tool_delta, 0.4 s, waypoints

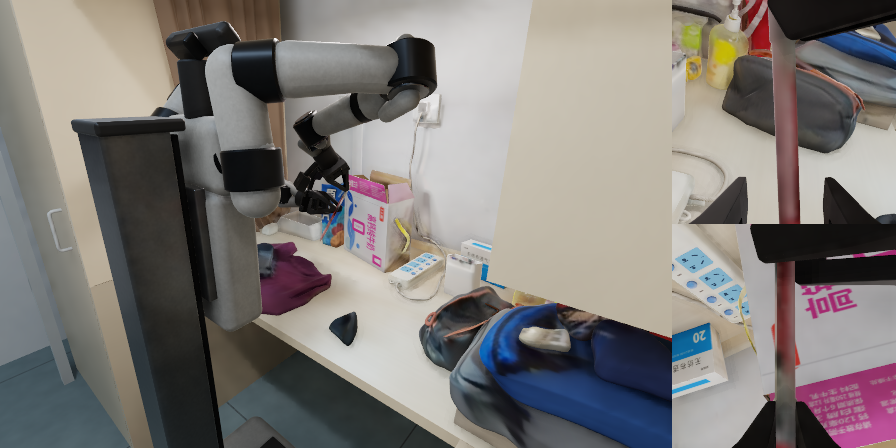R 24 237 947, 47 81 34, -35 -18 92, 7. L -2 301 958, 78 5 -62, -59 -25 -76, 28. Camera 526, 0 34 94, 100 0 0

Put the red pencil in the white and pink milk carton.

R500500500500500500493 L498500507501498501472
